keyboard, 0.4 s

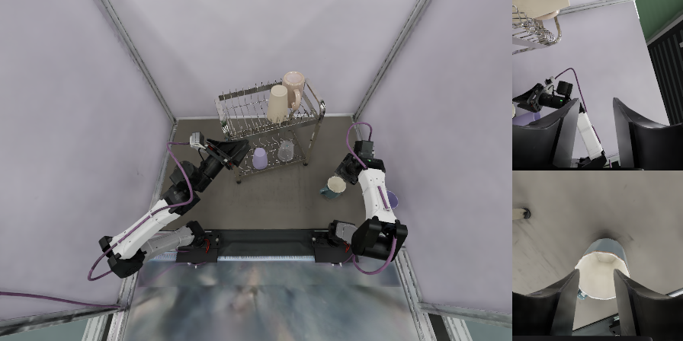R 361 813 417, 15 89 43, 79 16 -59, 43. L -53 501 371, 62 -24 75, -7 -97 -24, 42. Camera 965, -3 87 49, 100 3 0

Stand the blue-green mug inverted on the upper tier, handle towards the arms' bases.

R> d3 f7 s13 k2 e1 j1 x1 L> x1
